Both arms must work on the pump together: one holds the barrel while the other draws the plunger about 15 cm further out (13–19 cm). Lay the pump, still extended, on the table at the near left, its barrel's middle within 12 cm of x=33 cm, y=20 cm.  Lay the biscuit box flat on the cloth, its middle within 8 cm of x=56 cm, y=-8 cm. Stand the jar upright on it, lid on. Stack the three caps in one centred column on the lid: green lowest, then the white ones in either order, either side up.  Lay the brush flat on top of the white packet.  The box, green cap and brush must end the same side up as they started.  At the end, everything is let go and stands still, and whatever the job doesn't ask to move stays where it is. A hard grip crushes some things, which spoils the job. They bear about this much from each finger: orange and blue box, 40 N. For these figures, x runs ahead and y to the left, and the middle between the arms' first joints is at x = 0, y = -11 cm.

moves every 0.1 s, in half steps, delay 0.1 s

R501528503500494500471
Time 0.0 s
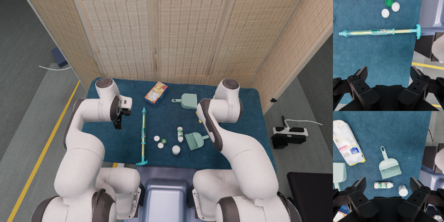C558 R563727375499600502498502400085e561643256 L435728374500600499501499400085e436644256

R503556505500488500471
R507602511498486499476
R510624516499486497485
R509634518501486498495
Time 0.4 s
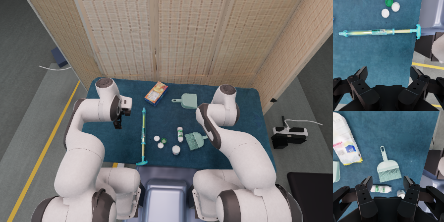C558 R564742376499600500506501400059e562641262 L435728374500600499501499400085e436644256

R509632518502486501500
R510628516500486500500
R511630518500486500500
R505604516501484498500
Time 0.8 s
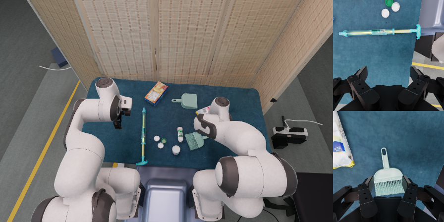C558 R566770379499600500517500401056e563636284 L435728374500600499501499400085e436644256

R504576512501486498500
R504542508500486500500
R504534506500486500500
R503518505500492500500
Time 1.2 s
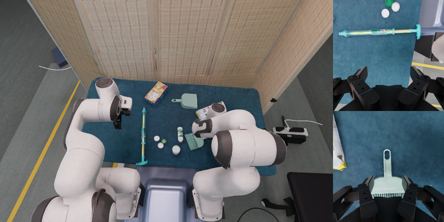C558 R567785380500600500528500404056e563636304 L435728374500600499501499400085e436644256

R499506504
hold
hold
hold
